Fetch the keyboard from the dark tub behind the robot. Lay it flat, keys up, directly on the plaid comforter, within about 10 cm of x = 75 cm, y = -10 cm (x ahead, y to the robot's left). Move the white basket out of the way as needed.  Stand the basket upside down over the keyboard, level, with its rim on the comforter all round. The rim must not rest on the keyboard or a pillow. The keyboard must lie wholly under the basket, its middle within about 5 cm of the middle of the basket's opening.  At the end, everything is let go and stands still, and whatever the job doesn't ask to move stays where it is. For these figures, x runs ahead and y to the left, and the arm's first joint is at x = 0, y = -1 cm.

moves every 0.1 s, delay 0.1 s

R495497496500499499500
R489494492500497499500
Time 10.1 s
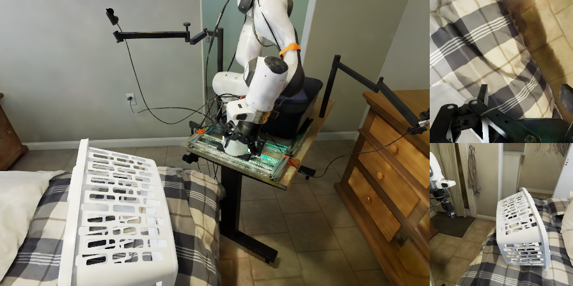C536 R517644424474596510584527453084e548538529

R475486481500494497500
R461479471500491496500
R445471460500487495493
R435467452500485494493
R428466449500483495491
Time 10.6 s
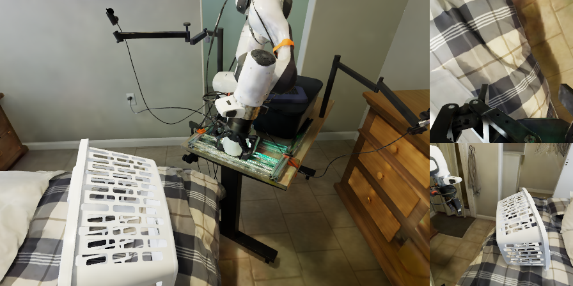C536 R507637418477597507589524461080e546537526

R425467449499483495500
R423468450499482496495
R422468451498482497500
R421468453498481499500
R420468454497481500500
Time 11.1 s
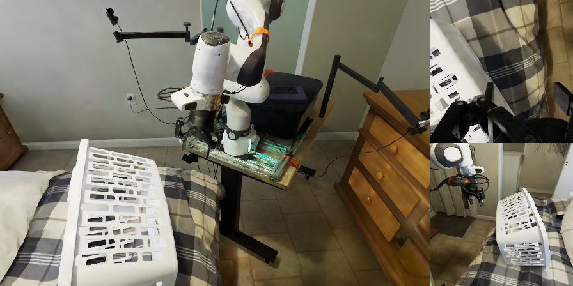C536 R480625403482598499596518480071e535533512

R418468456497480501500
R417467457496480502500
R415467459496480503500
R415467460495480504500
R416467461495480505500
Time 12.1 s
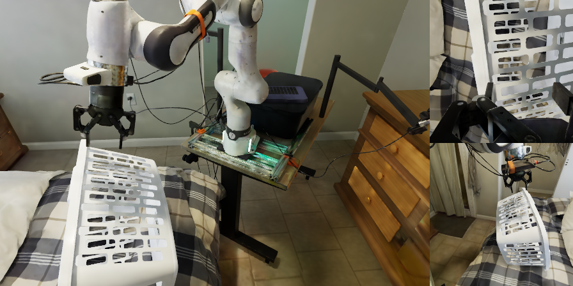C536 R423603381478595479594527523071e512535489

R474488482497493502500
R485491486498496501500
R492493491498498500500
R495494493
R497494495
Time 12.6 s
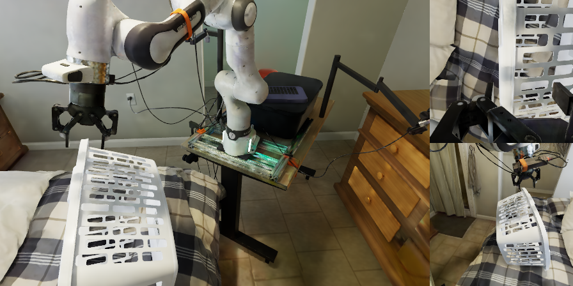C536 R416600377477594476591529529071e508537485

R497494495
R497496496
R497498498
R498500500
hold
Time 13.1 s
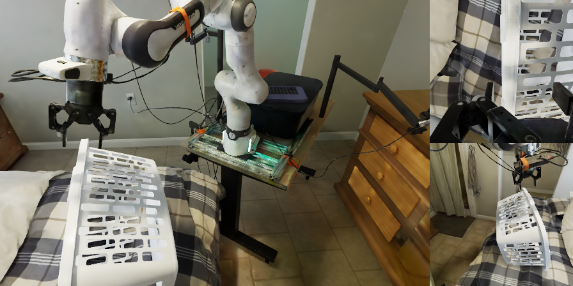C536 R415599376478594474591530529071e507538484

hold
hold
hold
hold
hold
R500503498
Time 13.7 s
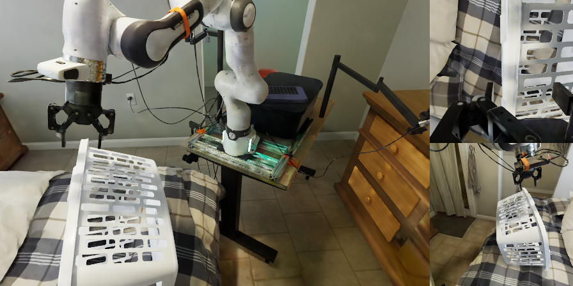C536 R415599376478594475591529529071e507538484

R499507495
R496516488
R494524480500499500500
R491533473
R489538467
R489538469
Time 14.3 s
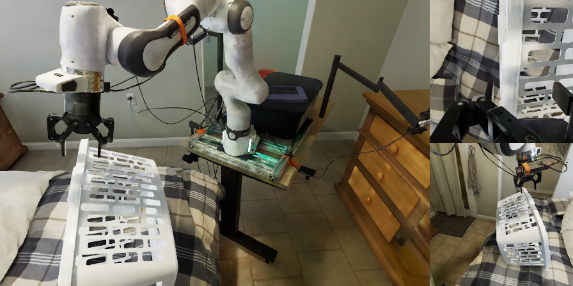C536 R413606373479595476591528530071e504540481

R489536472
R490530478498500502500
R491525482498500502500
R493519485498500502500
R495514487498500502500
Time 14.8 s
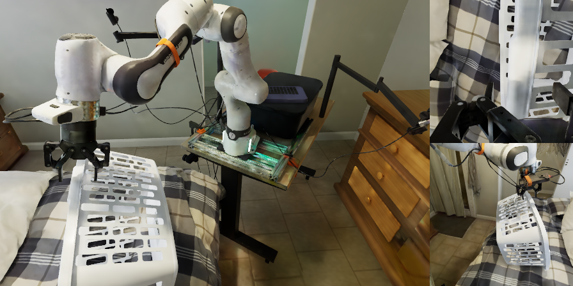C536 R410620366480595476591527531071e499544474

R496509489498500502500
R498506490498500502500
R498503491498500502460
R499501492498500502460
R499500493498500502460
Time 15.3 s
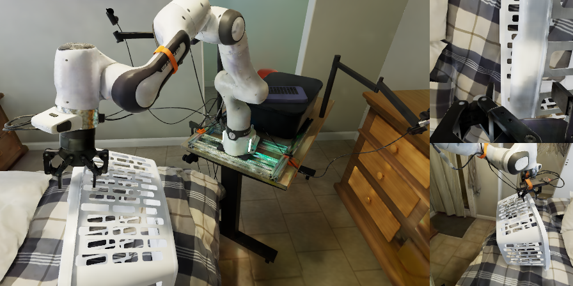C536 R409623365480595476591527531065e497546473

R500500493498500502460
R500500493498500502460
R499500494498500502460
R499501496499500502466
R498502498499501501475
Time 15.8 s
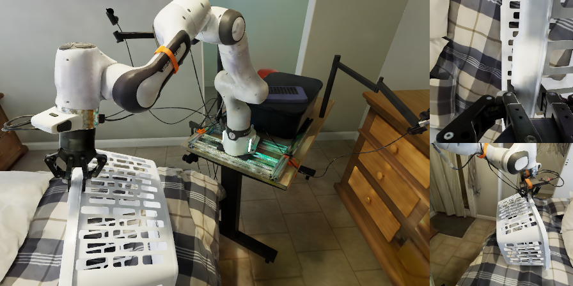C536 R409622363479594474591528531024e497546472

R498503500500501501476
R498502500500501501476
R498502500500501501476
R499501501
hold
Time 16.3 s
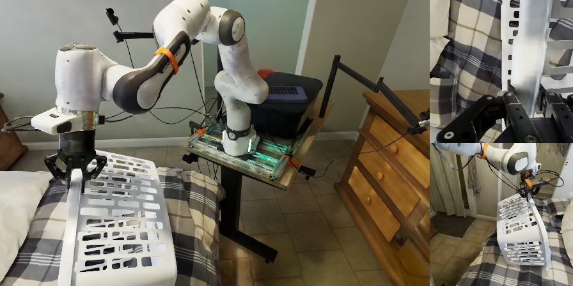C536 R409623363479594474591529531024e497546472

hold
hold
R499501502
R499501502
R499501502
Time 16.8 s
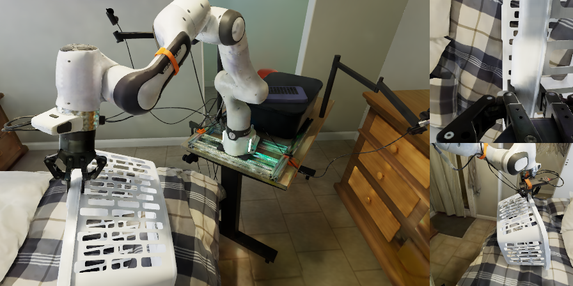C536 R409623363478594474591529530024e497546472

R500501502
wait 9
R500496502
R500492502
R500482502
R500471502
R500457502
R500444501
R496439506
R494436511500501499490
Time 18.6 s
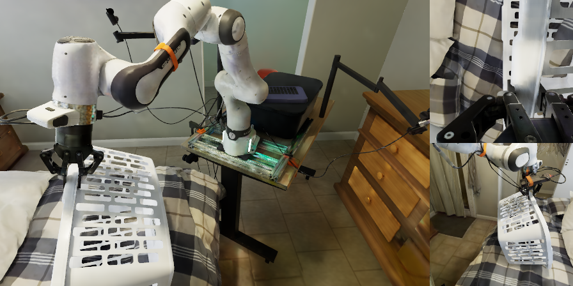C536 R407618363477594475591530530024e497545473

R486442522500502499490
R478450531501503499490
R469459541501505498490
R464465547501505498490
R461468550501505498490
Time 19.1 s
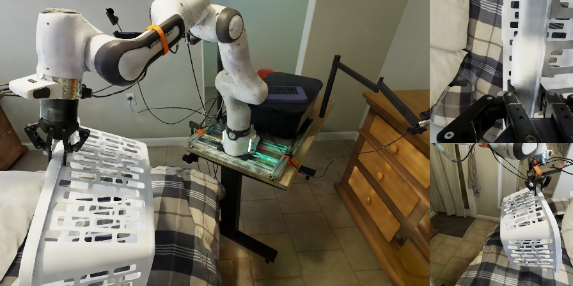C536 R397606373475594477592531523024e496545476

R462468550501504498490
R464467548501504498490
R465467545500504498490
R464468542500504498490
R463469541499503498490
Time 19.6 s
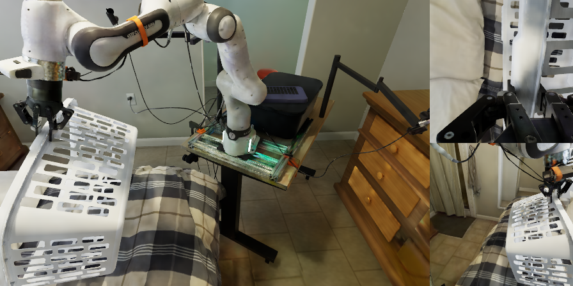C536 R378603396472594484594531514024e492545480

R461470540499503498490
R460471539499503497490
R462475533499503497490
R464478528499502497490
R472488515500501498490
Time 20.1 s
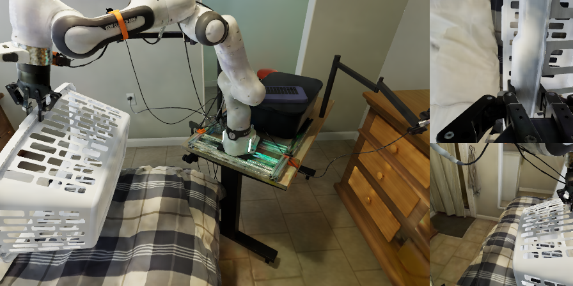C536 R362599416470595489595531506024e486547482

R479497505501500498490
R489508491503498498490
R495516483504497498490
R498519481506497499490
R499519480506497500490
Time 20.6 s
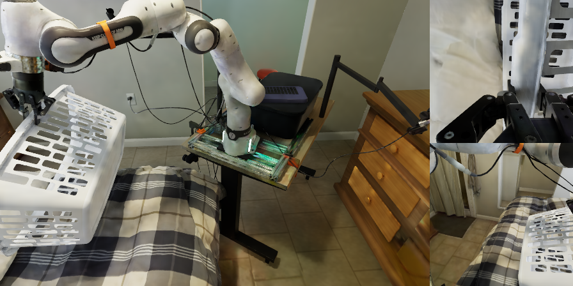C536 R354608421472596494596529504024e479553480

R498515482505498501490
R498510484503498501490
R499503488
R499503492
R499504493
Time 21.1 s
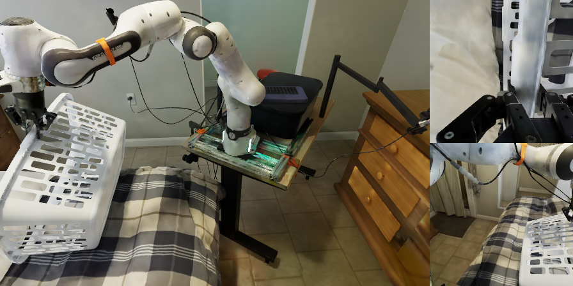C536 R353618418472596500596528507024e477556476

R499506492
R500505492500499500540
R500504492500499500540
R500503491500499500540
R503502492500499499538
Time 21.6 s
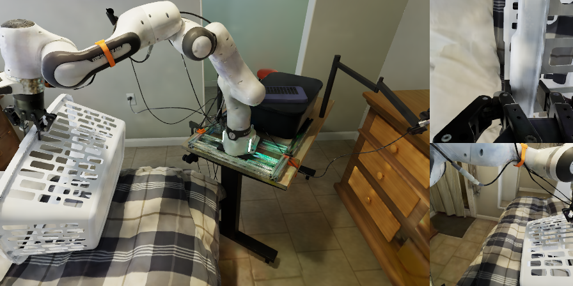C536 R352619418471596500595529508036e477557476

R504500493500499499530
R504498494500500499521
R503497496500500499513
R502495497500500499505
R502495499
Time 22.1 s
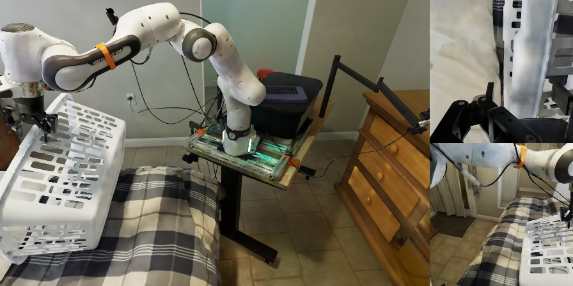C536 R353620416471596500595529509070e477557475

R501496500
R501498500
hold
hold
hold
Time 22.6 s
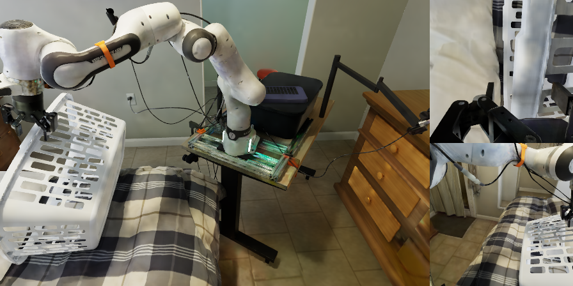C536 R353619416471596500595529508070e477557475

hold
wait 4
R502495500
R504489500
R508476501
R512465500
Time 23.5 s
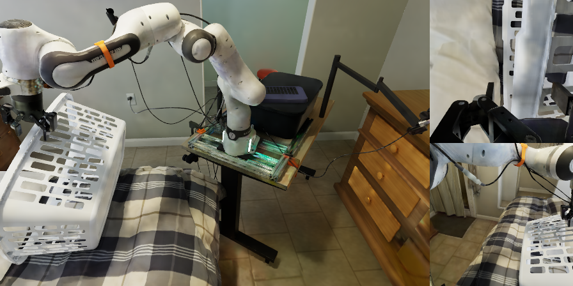C536 R353618416472596500596528508070e477557475

R526457498501500499500
R538453495503500498500
R557460490506500496500
R571469487509501495500
R584481485513502494500
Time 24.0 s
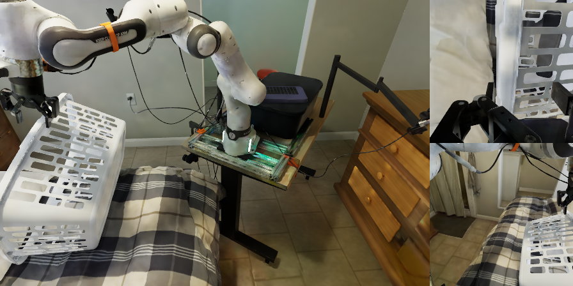C536 R363604413475597502596524510070e481554475

R593490485515503494500
R599496487517502495500
R601498491517502496500
R602497495517501497500
R601496499517501499500
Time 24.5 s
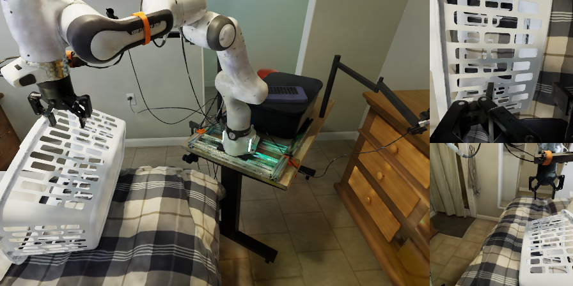C536 R398600403486597519599512512070e493548472

R600495503516500500500
R599495506516500502500
R599495509516499503500
R598495511516498504500
R597495514515497506500
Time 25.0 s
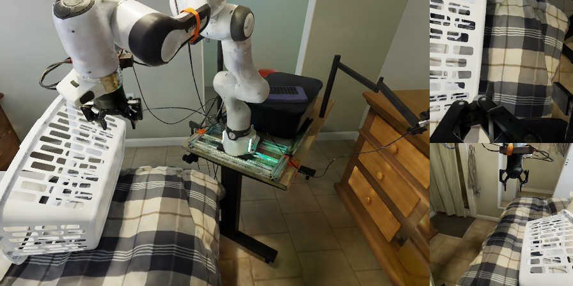C536 R436598399490592538599504515070e505543473

R595495516514496507500
R594495520514495509500
R593495522513495509500
R591495525512494511500
R590495527511493511500
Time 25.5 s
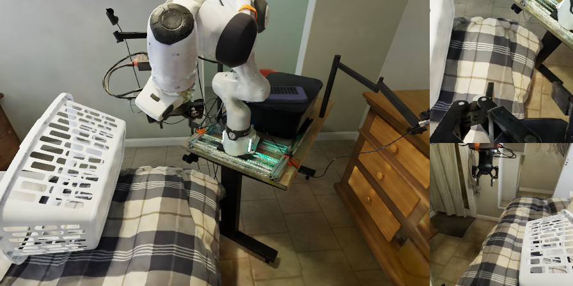C536 R475596400486584553598503522070e516539476

R588496531510492512505
R587496534509492512505
R586496538508491513505
R587497540507491512500
R586498544505490512500
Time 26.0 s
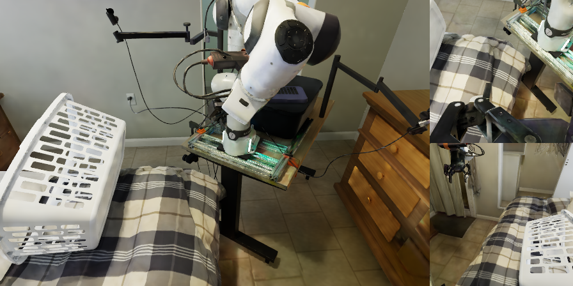C536 R511594408472574562594507534075e526537480

R584498547504489512500
R581499552503489512500
R578499555502488512500
R575499558501487512505
R572500561499487512506
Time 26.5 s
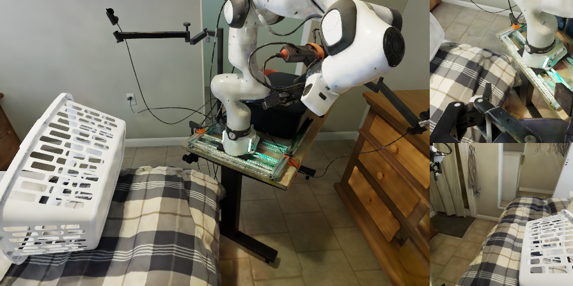C536 R545593424455565561586513549076e534535485

R568500565498486511506
R565501568497486511500
R560501571495485510500
R557502574494485509500
R552503577493485508500
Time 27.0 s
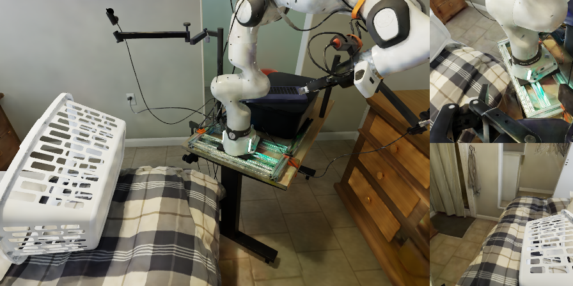C536 R575591447438560551573518566083e540535491

R549503580493485507500
R543503583492485506500
R539504584491484505500
R533505586490484503500
R530505588490485501500
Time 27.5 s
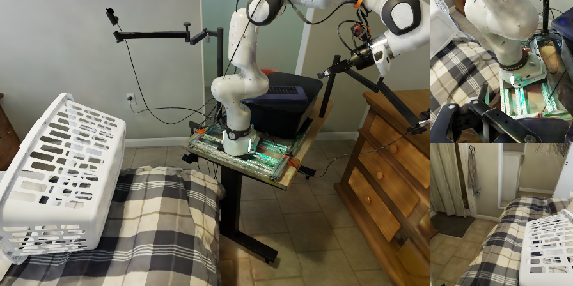C536 R596591477426559533555524580083e545535498

R526506589490485499500
R524507589490486497500
R519508590490486495500
R516508592490487493500
R511508593491487491500
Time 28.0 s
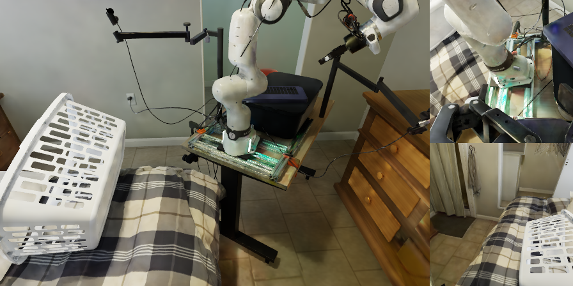C536 R605591513423563512537528589083e547535505

R507508594492488490500
R501507594493489489500
R497506594494491488500
R491505594495492487500
R487504594496493486500
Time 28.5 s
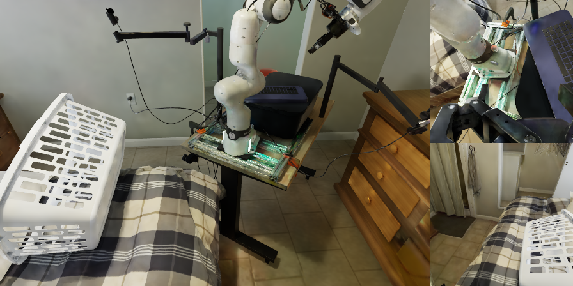C536 R606591549432573494524530592083e547535511

R481503594498494485500
R477502594499495484500
R475501585499496485500
R475501576500498486500
R481502557500499489500
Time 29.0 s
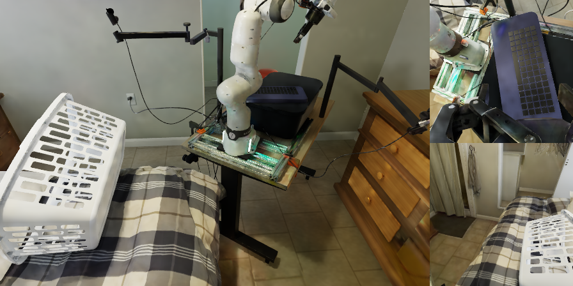C536 R598589584448585488519525595083e547535516

R488504540499500491500
R496507521498501494500
R501508510498502496500
R503510504498502497500
R503510502497502497500
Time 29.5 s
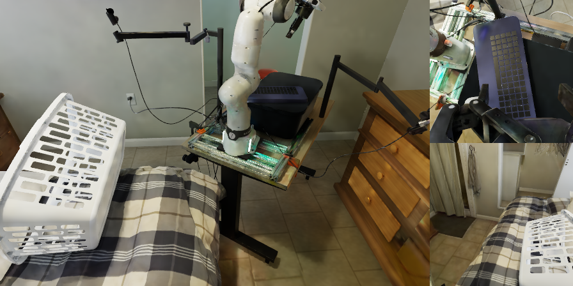C536 R593587597454588490519521596083e547535517

R502510502497502497500
R501510502496502497500
R500509502497501497500
R498508502497500498500
R499506500
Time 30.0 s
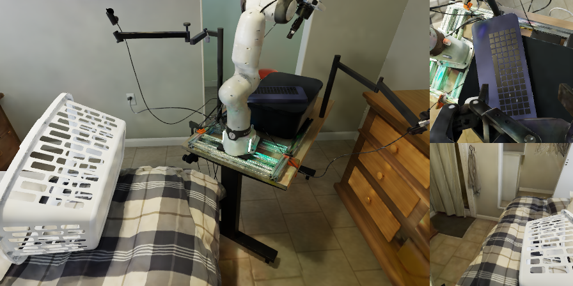C536 R594589597456589489521522595083e548536517

R499504500
R500502499
hold
hold
hold
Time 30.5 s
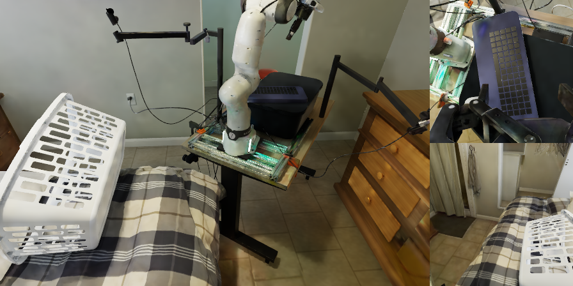C536 R594590597456589487521524595083e549536517

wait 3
R498501499e499500500
R492506498497497501500e506502499
R482514496492494503500e517505497
R470524495487489505500e531510497
R459533494482484506500e546517498
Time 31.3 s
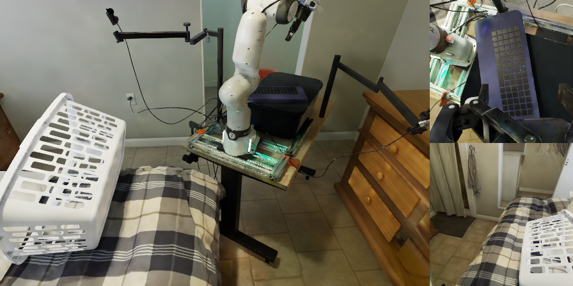C536 R592592597457589483518527595083e551537517

R452541494478480505500e559525504
R449549496475476503500e569535514
R447555499474473500500e575547527
R446561504475470497500e575558542
R445566509477468493500e569569557
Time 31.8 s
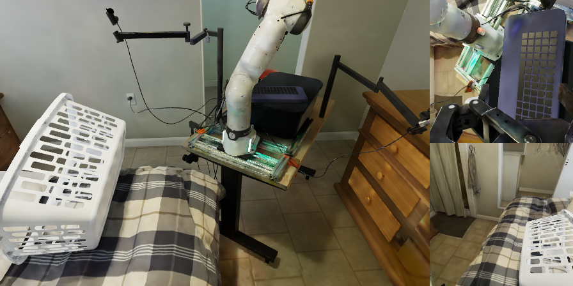C536 R575609595469579447493554584083e566545521

R443569513480467490500e558578569
R440570516484467488500e544584577
R438569517489469487500e528588580
R438565516493471487500e513587577
R441558513496475488500e501582570
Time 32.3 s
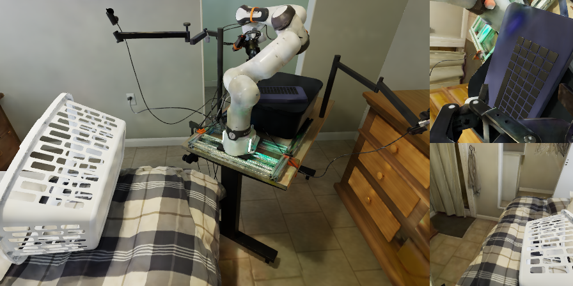C536 R554635601512567427474573563083e581568545

R447548509498479490500e493572558
R457537505499484492500e490559544
R472523501499490495500e492542528
R488510498499495498500e498526513
R500500497
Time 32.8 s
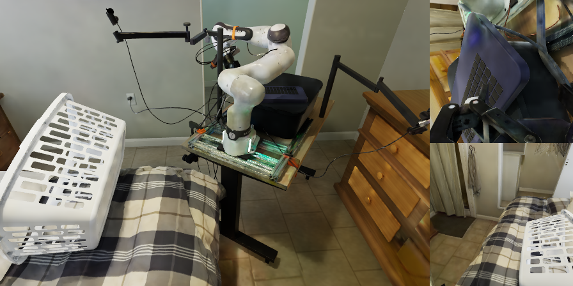C536 R534652606538563433469577555083e578589565

R506495496
R506494496
R505495496
R504496496
R502497497
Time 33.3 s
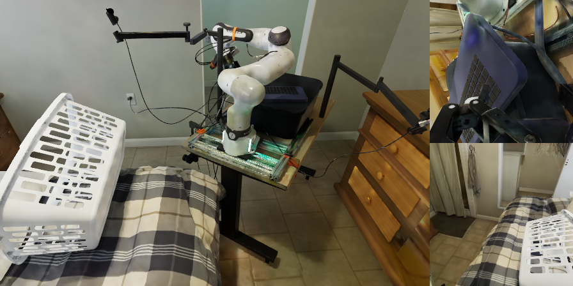C536 R534652605538564433469577555083e579592566

R501498497
hold
hold
hold
hold
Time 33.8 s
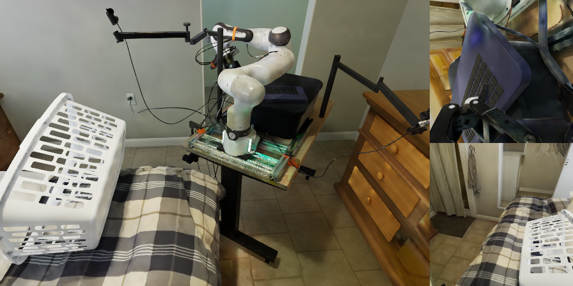C536 R535652605539563432468578554083e579592566

R501502498
R502503497499500499500
R506508494498499498500
R509512492496498498500
R513517489495497497500
R516521487495496496500
R517520486495496497500
R517518485496496497500
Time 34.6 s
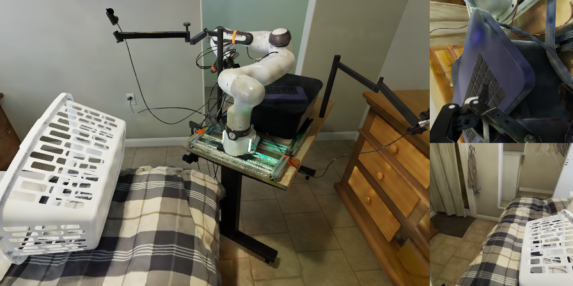C536 R537655601542558431470581550083e580594566

R516513486497496498500
R516510486498496499500
R515507487498496499500
R514506488498496499500
R512506491499497500500
